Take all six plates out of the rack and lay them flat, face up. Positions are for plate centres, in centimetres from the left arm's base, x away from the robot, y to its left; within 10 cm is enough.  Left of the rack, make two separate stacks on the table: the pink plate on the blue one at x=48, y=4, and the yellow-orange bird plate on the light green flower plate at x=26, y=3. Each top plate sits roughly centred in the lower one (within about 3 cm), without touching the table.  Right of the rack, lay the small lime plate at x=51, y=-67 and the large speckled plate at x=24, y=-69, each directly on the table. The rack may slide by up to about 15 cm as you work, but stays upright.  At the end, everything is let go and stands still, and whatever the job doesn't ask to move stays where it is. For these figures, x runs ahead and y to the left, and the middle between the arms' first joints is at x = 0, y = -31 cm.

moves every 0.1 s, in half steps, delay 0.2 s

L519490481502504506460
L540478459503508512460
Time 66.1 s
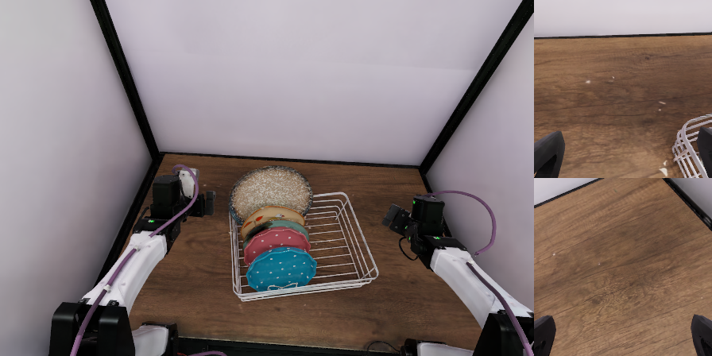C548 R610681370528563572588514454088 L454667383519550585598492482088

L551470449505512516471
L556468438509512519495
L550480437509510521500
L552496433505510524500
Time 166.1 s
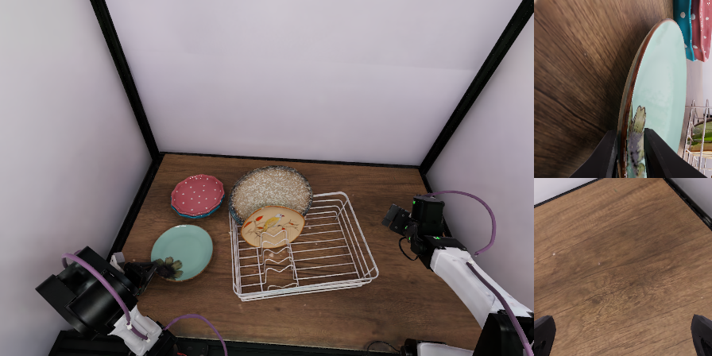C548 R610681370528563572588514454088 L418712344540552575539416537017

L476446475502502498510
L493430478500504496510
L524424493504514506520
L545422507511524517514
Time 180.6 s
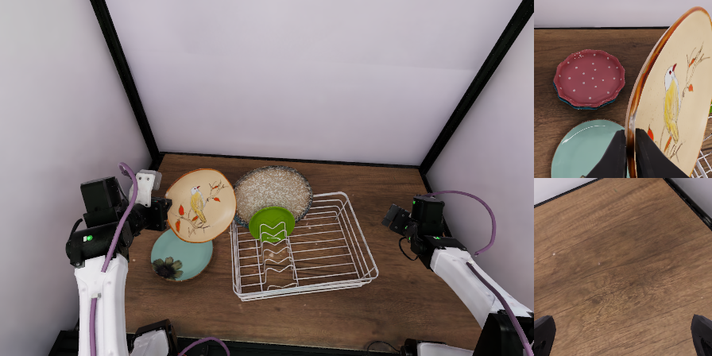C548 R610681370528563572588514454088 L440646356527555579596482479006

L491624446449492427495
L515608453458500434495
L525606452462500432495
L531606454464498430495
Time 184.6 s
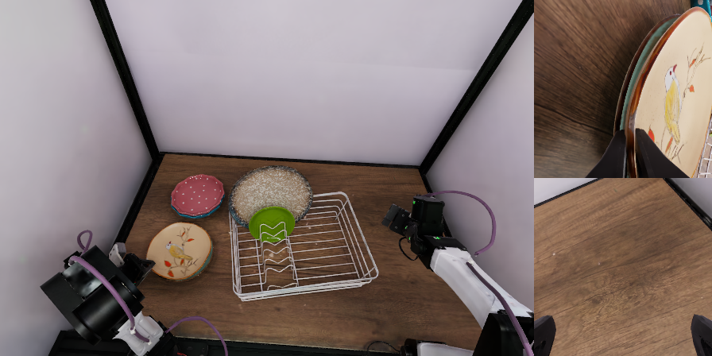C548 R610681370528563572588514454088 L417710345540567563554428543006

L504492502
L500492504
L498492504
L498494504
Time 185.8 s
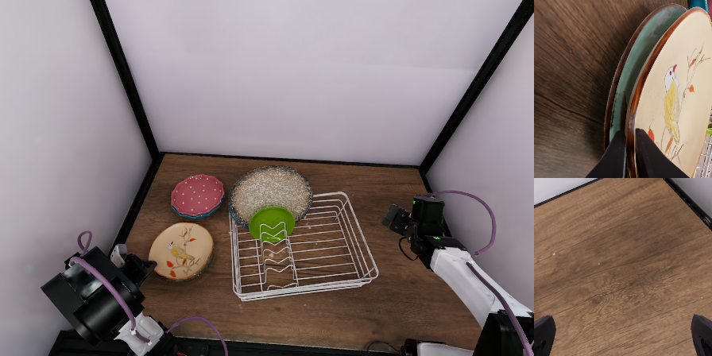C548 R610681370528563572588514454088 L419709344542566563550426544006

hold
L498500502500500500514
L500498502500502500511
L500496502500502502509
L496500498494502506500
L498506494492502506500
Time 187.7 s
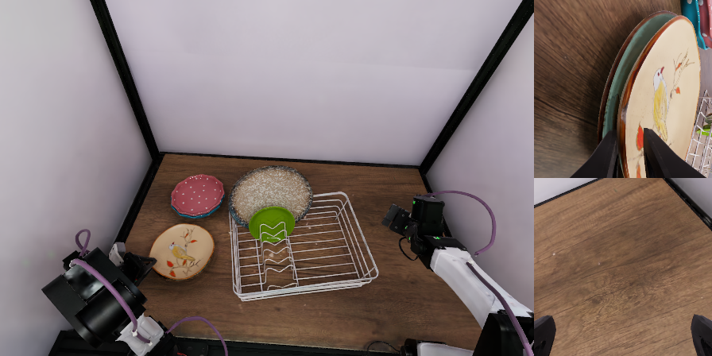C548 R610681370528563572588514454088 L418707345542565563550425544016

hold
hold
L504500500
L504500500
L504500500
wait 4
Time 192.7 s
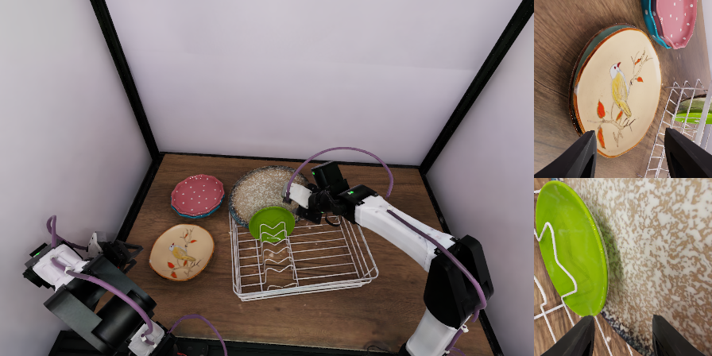C548 R525677378455575548528461588036 L414687341543565563550425543045

R488498493496494502500
R488498493496494502500
R492500495
R496502494
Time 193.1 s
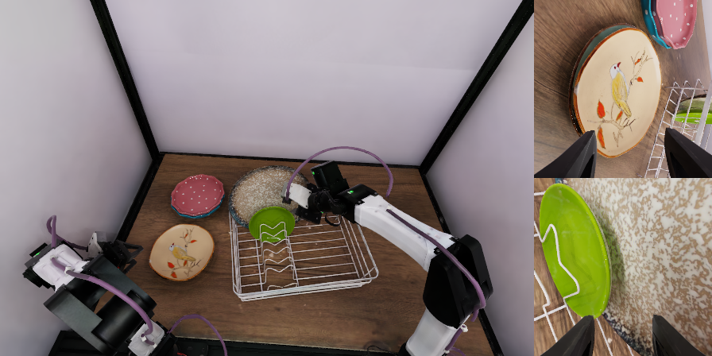C548 R525677378454576547526461588036 L414687341543565563550425543045

hold
hold
hold
hold
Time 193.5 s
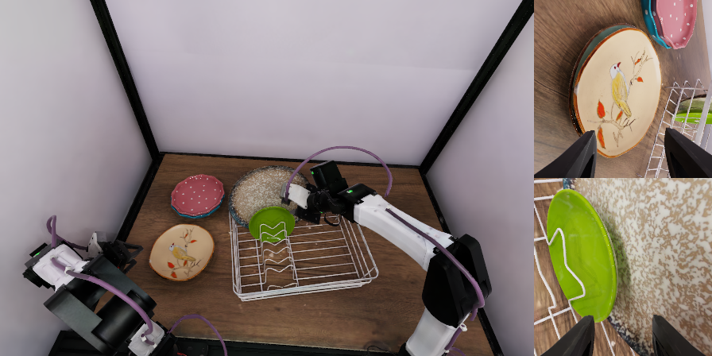C548 R524677377453576545525463589036 L414687341543565563550425543045

R488506503
R474514506
R469522512
R469524520
R482514525506506502500
R488506529508508502500
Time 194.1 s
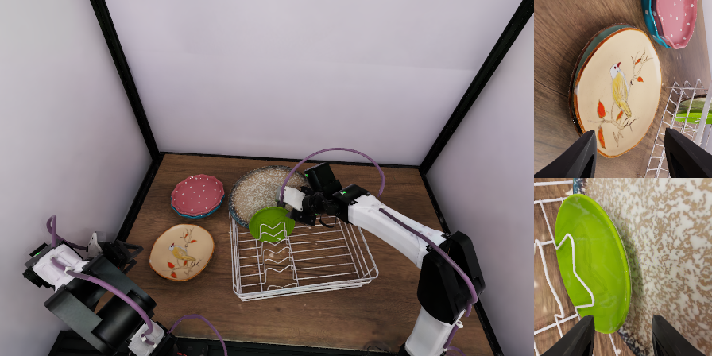C548 R520680376452577542522464591036 L414687341543565563550425544045

R490500531508508503500
R490500529508508503500
R492504529508508503492
R494504526506508502492
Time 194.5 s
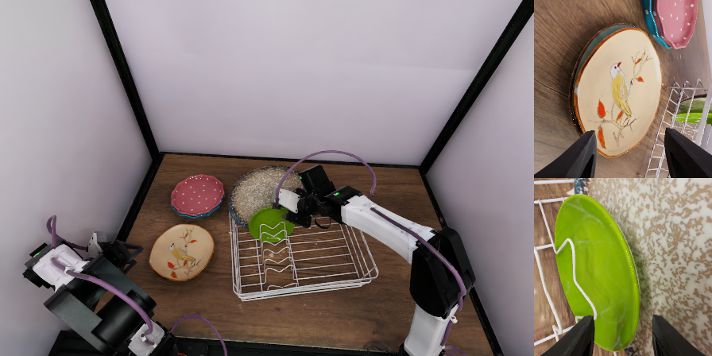C548 R517684377452578541521465591036 L414687341543565562550425544045

R494502524506508502494
R495504524506508502493
R493504522506508504493
R495498522508508503491
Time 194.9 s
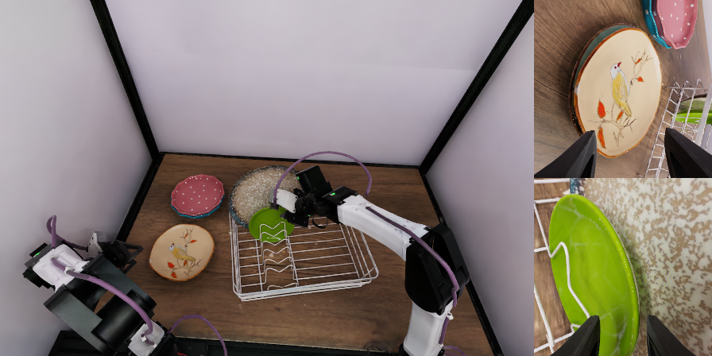C548 R516686379452578541521465591028 L414687341543565562550425544045

R497496520506508504495
R501494516506508502500
R503496516506508502500
R503496516506508502500
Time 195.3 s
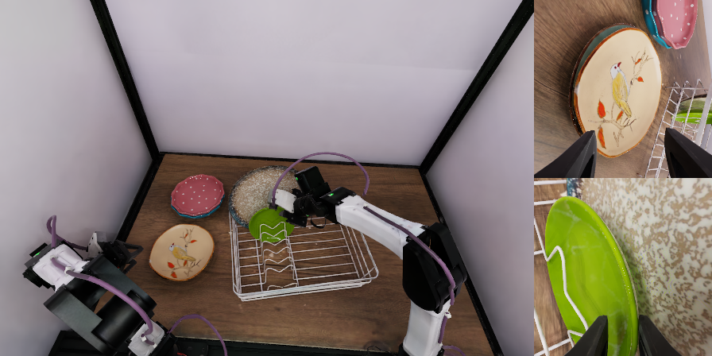C548 R515686380452577541521464591019 L414687341543565562550425544045

R503496516506508502500
R503498512504508500481
R502500508502506500481
R502502502500504500492
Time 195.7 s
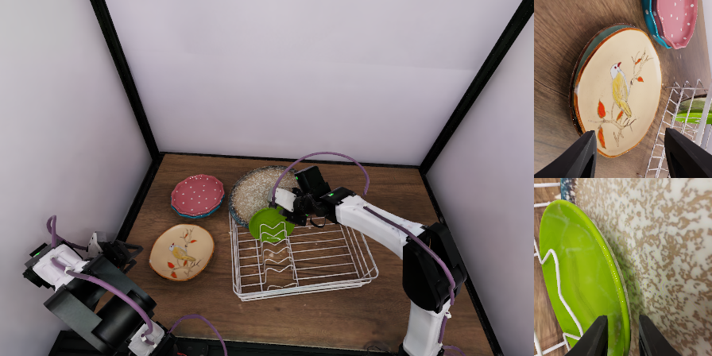C548 R515686381452576544523463590013 L414687341543565562550425544045

R502502504
R502502504
R502502504
R502502504
R502502502
R502502502
R502502502
R502502502
R502502502
R502502502
hold
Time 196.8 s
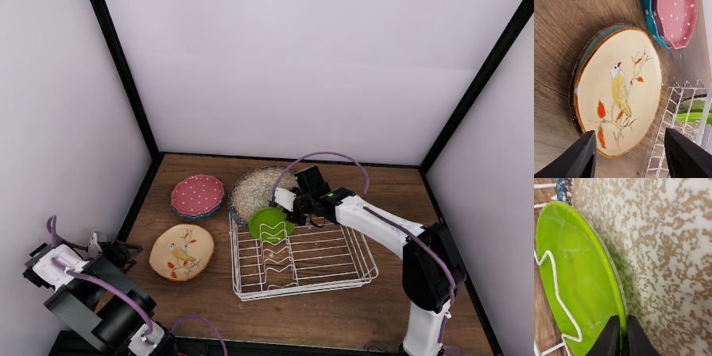C548 R515686381452576544524463590003 L414687341543565562550425544045

hold
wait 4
R503498492508498500498
R503496484516498501498
R507488480524498501498
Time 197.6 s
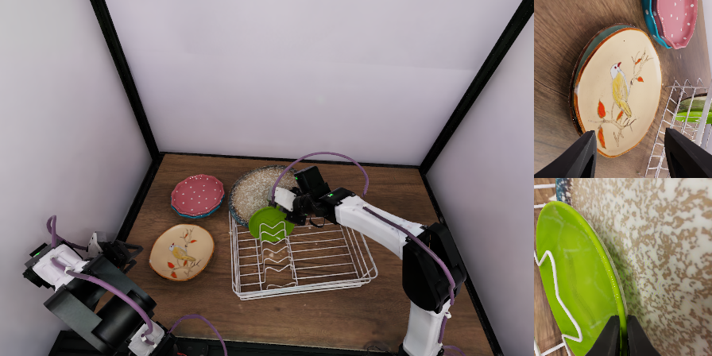C548 R515686381452575545525462589003 L414687341543565562550425544045

R504482474528498498498
R505470478526496498498
R503458482522496497498
R502446492516494497498
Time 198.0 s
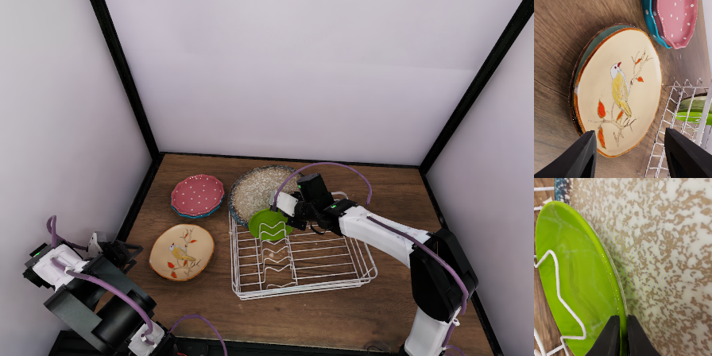C548 R516685379451569554528454584003 L414687341543565562550425544045

R502434498512494497498
R502436498510492497498
R498438494508490500498
R496440494508490500498
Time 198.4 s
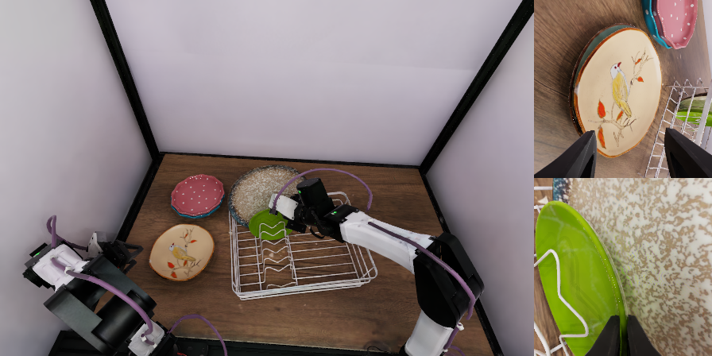C548 R516684379453567558529450582003 L414687341543565562550425544045

R494440492508490502498
R494440492508490502498
R494442492508488502498
R494446494508490502498
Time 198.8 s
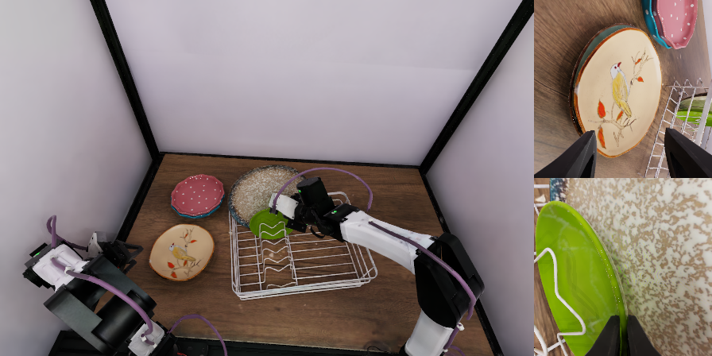C548 R516684379454567558529449581003 L414687341543565562550425544045

R492460495506492504498
R494484494502494502498
R496506494
R496514496494496500498
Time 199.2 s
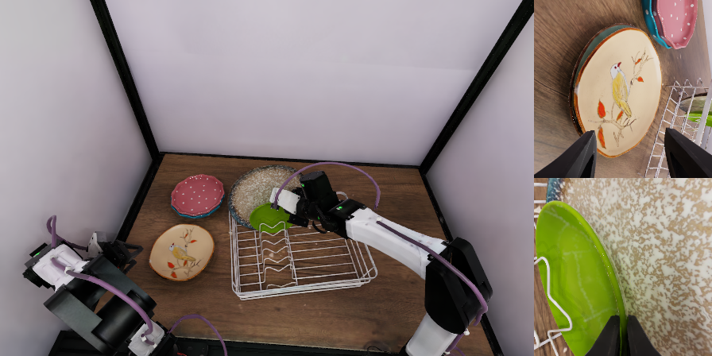C548 R516675379452564560527445579003 L414687341543565562550425544045

R496512496
R496510498
R494510498
R494510498
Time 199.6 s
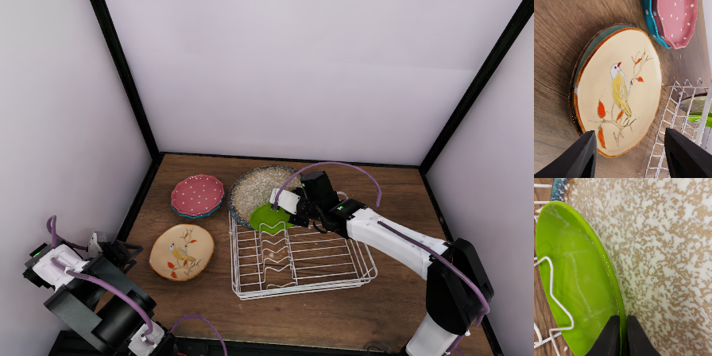C548 R516675378452564560525445580003 L414687341543565562550425544045

R496510498
R496508498
R496508498
R496508498
R498508500
R500504500
hold
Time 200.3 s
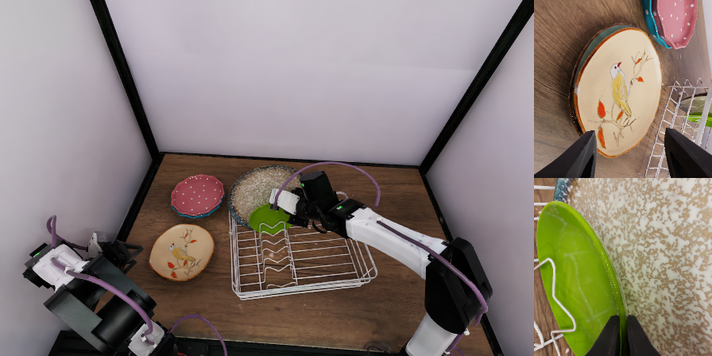C548 R516676378451565558525446580003 L414687341543565562550425544045

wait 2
R500488502
R500476504
R500462506
R500450508
R503446510
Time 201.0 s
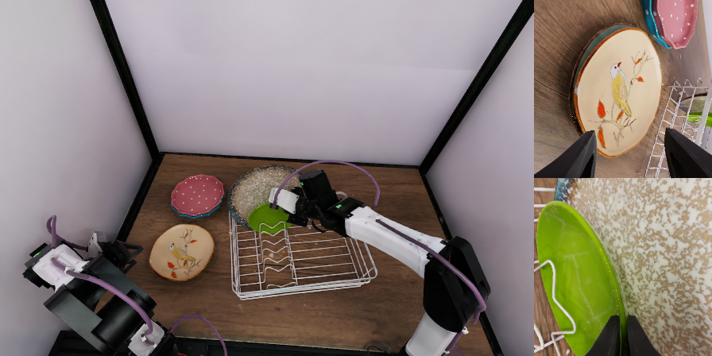C548 R515675379450565558525447581003 L414687341543565562550425544045

R507446510
R509446509
R511446511500504494497
R531450510490512501497
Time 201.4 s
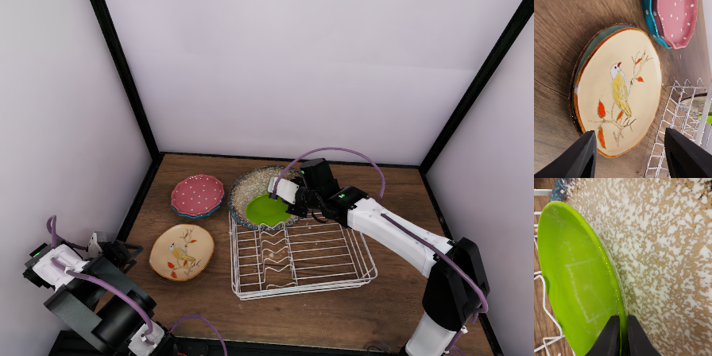C548 R513665380448563558525447581003 L414687341543565562550425544045

R553454507482520507498
R580468501475526512497
R598474494471528514497
R587472489477524513498
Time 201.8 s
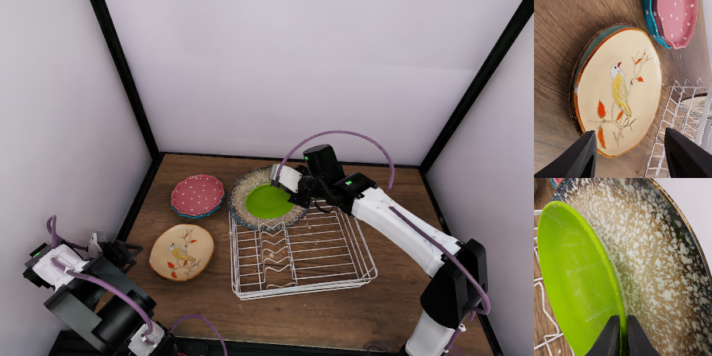C548 R516657381448564556530452583003 L414687341543565562550425544045

R589460482481522515497
R589452478485520519498
R587456481485520519498
R595466482483522517498
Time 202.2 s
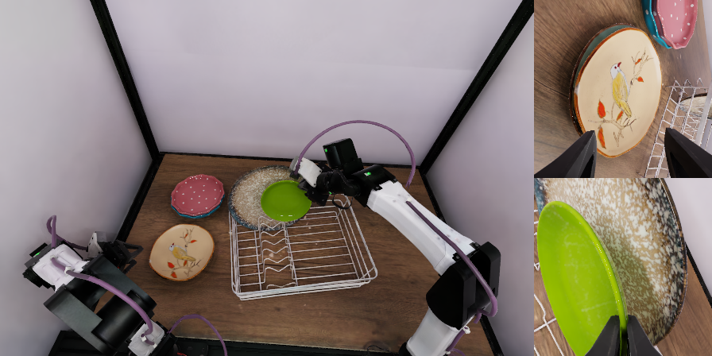C548 R528657381451570552543468584003 L414687341543565562550425544045

R595480480479522517498
R587490481479518515498
R589494482477520517498
R589496482477520517498
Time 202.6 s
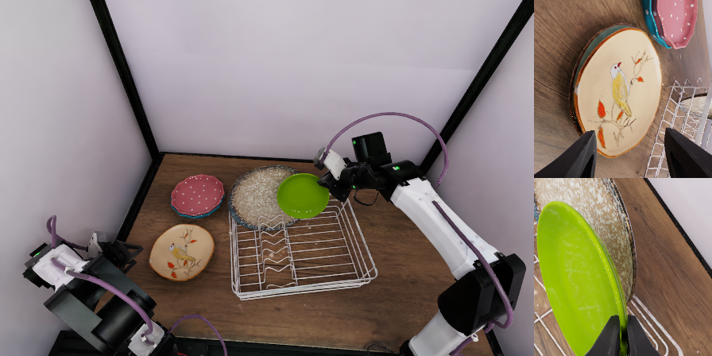C548 R542652381450570551555481581003 L414687341543565562550425544045

R579496483481518515498
R579496487481518517498
R579498489481520517498
R572496492483518517498
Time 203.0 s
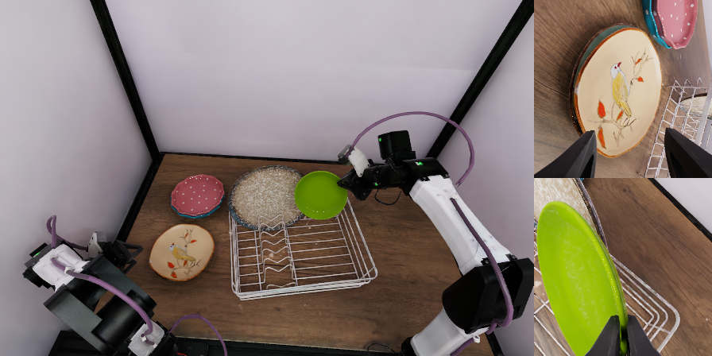C548 R556654382449572548566496575003 L414687341543565562550425544045

R574502497481520517498
R574506503479520519498
R564514506479516517498
R571524510477518517498
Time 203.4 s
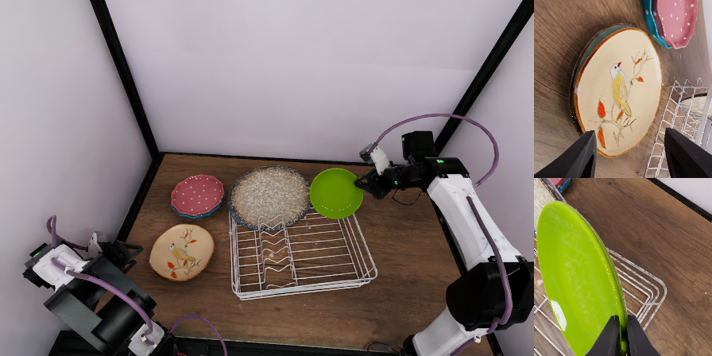C548 R569653382449571548574509567003 L414687341543565562550425544045

R571528510475520520498
R563522508479518517498
R569524512479520519498
R569526512477520519498
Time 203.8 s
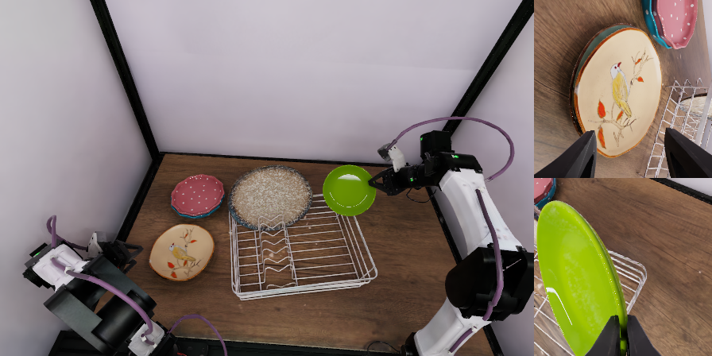C548 R581657385448571546580522556003 L414687341543565562550425544045

R561524510479518519498
R565530512477520519498
R563534510475520522498
R555528511479518519497
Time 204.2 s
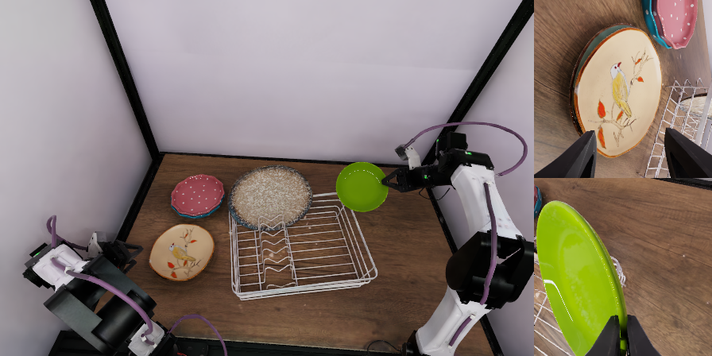C548 R592660389447571546583534543003 L414687341543565562550425544045

R559538512477520521498
R557544511475522522497
R551540511477520521498
R549550513475520522498
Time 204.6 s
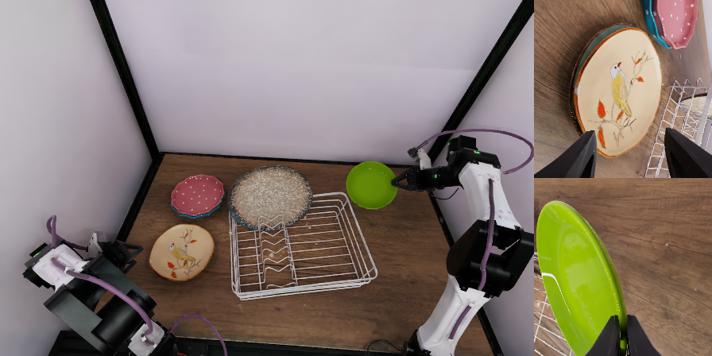C548 R602666393446571545584545529003 L414687341543565562550425544045

R547556513475520522497
R541556511477520519498
R539564512475520520497
R537568512475520520498
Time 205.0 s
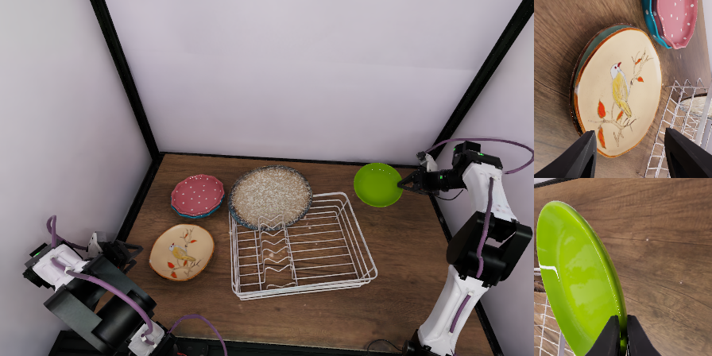C548 R611674397445571544582555514003 L414687341543565562550425544045

R537570518477520519497
R535578514477520519498
R533582514477520517497
R531578518479520515497
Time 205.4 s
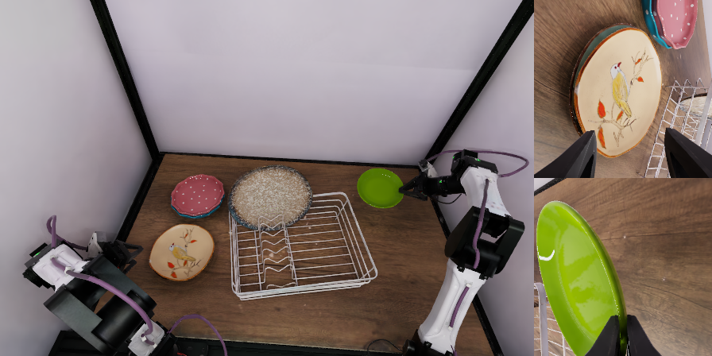C548 R617685400443571542578563498003 L414687341543565562550425544045

R529578520481520515498
R525576518483518513498
R521562513487514511498
R517552509491512509498
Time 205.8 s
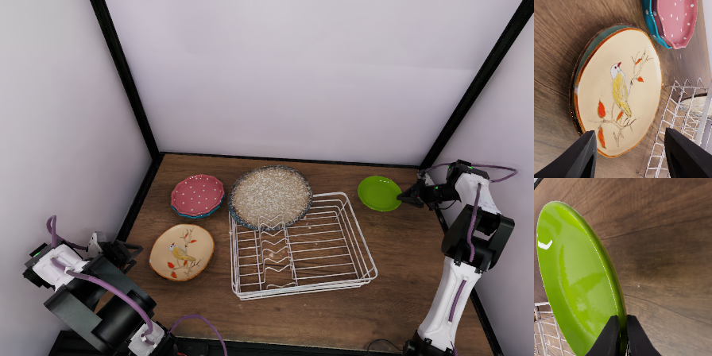C548 R621699402442572539571568482003 L414687341543565562550425544045

R514540507492510506498
R512534505494508506497
R510532503494506506498
R508530500496504504498
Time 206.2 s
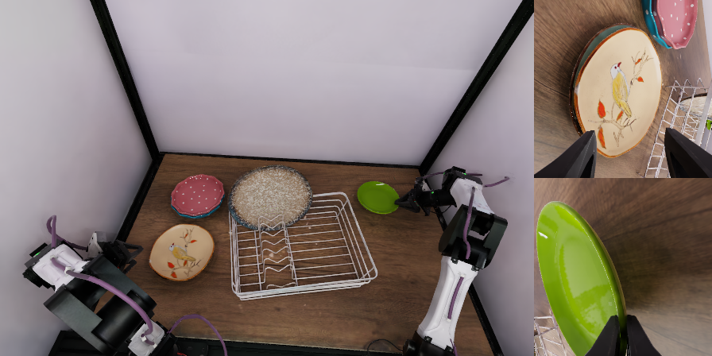C548 R623707404442572538567569473003 L414687341543565562550425544045

R506524498
R504520498
R504522494
R501528490498500504498
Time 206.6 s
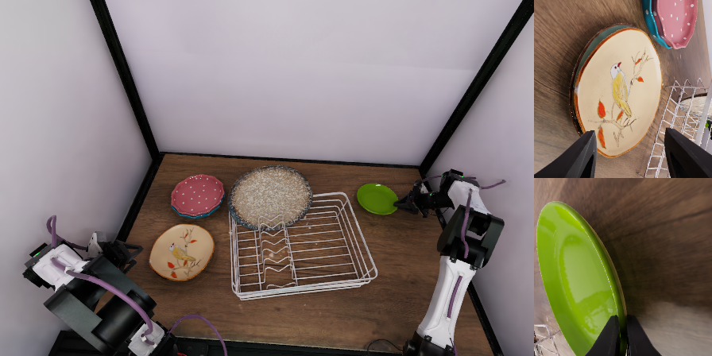C548 R624711405442572538565569470003 L414687341543565562550425544045

R499534488496500504497
R499534484494500506498
R497530482494500506498
R497526482494498504498
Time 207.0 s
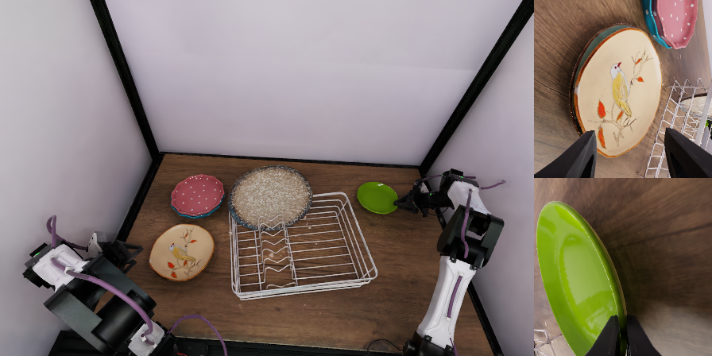C548 R625712407442571540566569471003 L414687341543565562550425544045

R497520482494498504498
R497518482494498504498
R497518482494498504498
R497516484494498504497
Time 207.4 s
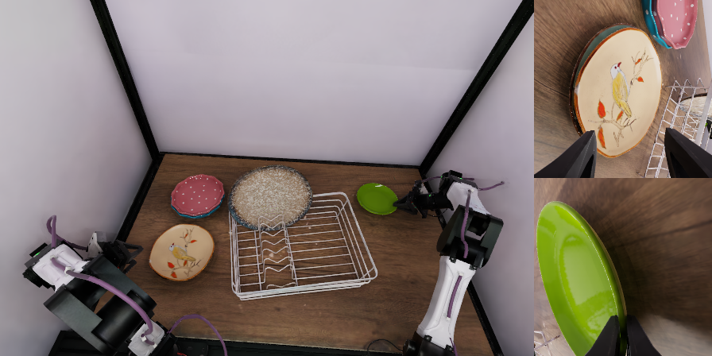C548 R625713407442571540565570470003 L414687341543565562550425544045

R497514486
R495510490
R496504492
R496504492
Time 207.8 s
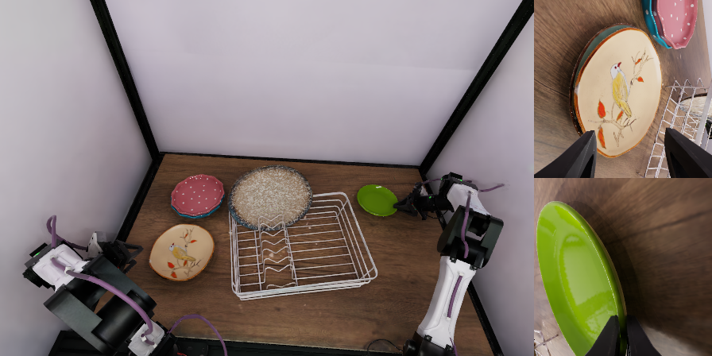C548 R625715406441571539564570469003 L414687341543565562550425544045

R498504494
R500504496
R500502498
hold
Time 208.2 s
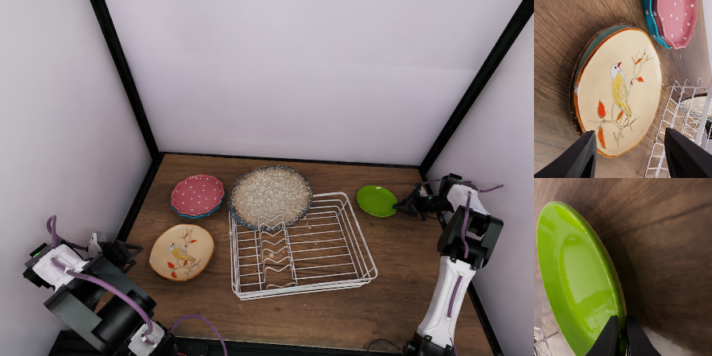C548 R624715405440570538564571470003 L414687341543565562550425544045

hold
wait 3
R500502500500502498514
R500500502500502498511
R500496502500502498509
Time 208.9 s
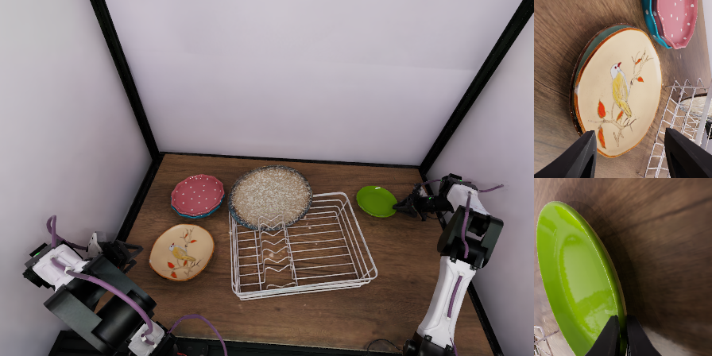C548 R624715405440570538563571470004 L414687341543565562550425544045

R502488504
R504488504
R504488504
R504488504
R504488504
R504488504
R504488504
R504490504
R504490504
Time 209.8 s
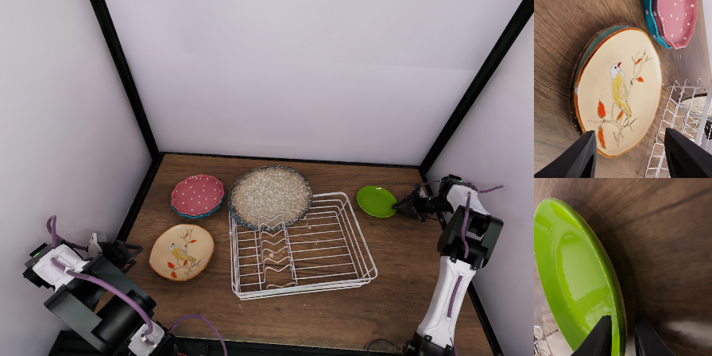C548 R624715404439570537563571469014 L414687341543565562550425544045

R504490504
R502490502
R502490502
R502490504
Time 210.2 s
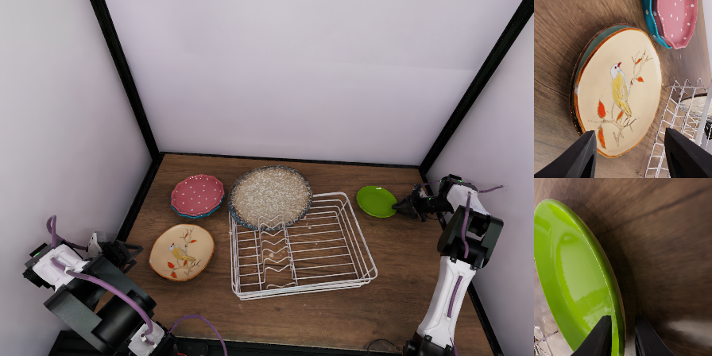C548 R624716404440571537563571468014 L414687341543565562550425544045

R500490504
R498490506
R498490506
R500490504
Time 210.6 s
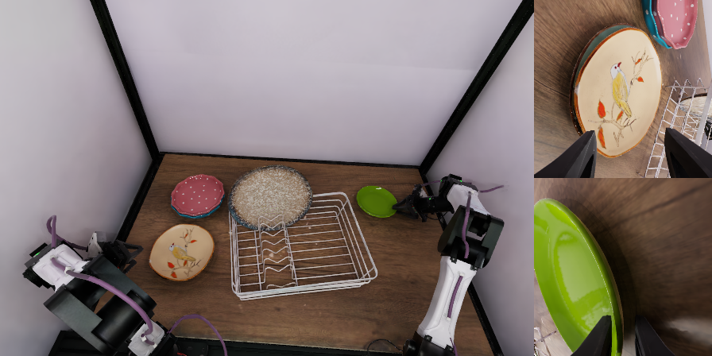C548 R625715404441572537564570467014 L414687341543565562550425544045

R500490504
R500492504
R498492504
R498496504
R498496502
R500496502
R498496502
R498496502
R498496502
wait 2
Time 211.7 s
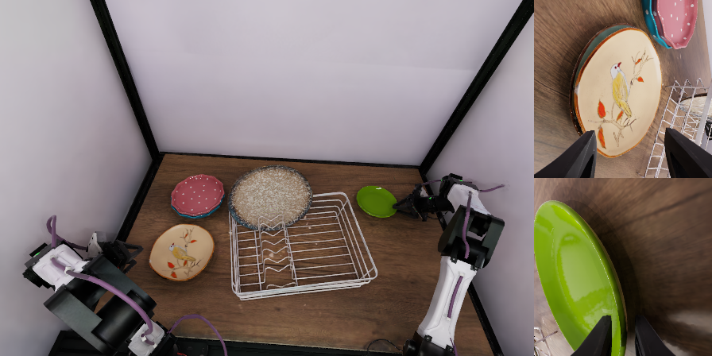C548 R625715404441571538564570468014 L414687341543565562550425544045

hold
hold
R508490498
R518482495
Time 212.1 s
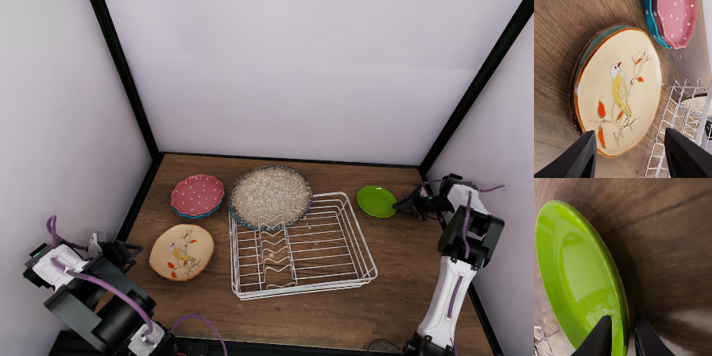C548 R624714404441571538564570468014 L414687341543565562550425544045

R527468488
R533464480
R528454474494498502513
R520444471492498502513
R480442475500486502522
